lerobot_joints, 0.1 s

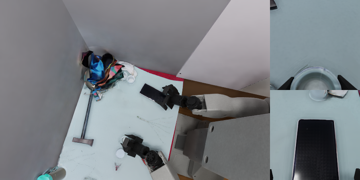R joints 38 -8 11 128 -19 -34 -31, 352 -199 76, 76 -16 -63, -21 -98 0, 89. L joints -7 32 -37 -112 41 26 -36, 473 102 41, 79 -14 -60, -18 -98 0, 48. Camera 428 52 966, 8 -25 -96, -95 -30 0
{"right_j1.pos": 38.1, "right_j2.pos": -8.1, "right_j3.pos": 11.0, "right_j4.pos": 127.9, "right_j5.pos": -18.5, "right_j6.pos": -34.1, "right_j7.pos": -31.2, "right_grip.pos": 99, "left_j1.pos": -7.3, "left_j2.pos": 32.1, "left_j3.pos": -36.5, "left_j4.pos": -111.6, "left_j5.pos": 40.7, "left_j6.pos": 26.4, "left_j7.pos": -35.9, "left_grip.pos": 53}

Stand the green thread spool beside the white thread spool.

{"right_j1.pos": 37.9, "right_j2.pos": -8.0, "right_j3.pos": 10.8, "right_j4.pos": 128.0, "right_j5.pos": -18.8, "right_j6.pos": -34.2, "right_j7.pos": -31.1, "right_grip.pos": 100, "left_j1.pos": -7.5, "left_j2.pos": 31.5, "left_j3.pos": -36.6, "left_j4.pos": -111.4, "left_j5.pos": 40.5, "left_j6.pos": 25.9, "left_j7.pos": -36.1, "left_grip.pos": 70}
